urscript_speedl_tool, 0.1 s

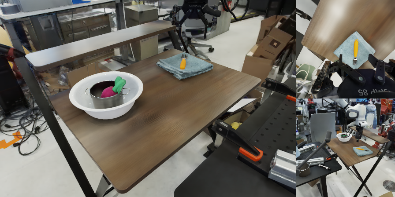R 149 226 679, 0 100 -1, -97 0 23, 80. Camera 368, -2 58 81, 100 3 0

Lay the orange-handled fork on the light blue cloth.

speedl(in_tool([0.000, 0.000, 0.000, 0.00, 0.00, 0.00]), a=5)
rq_move(19)
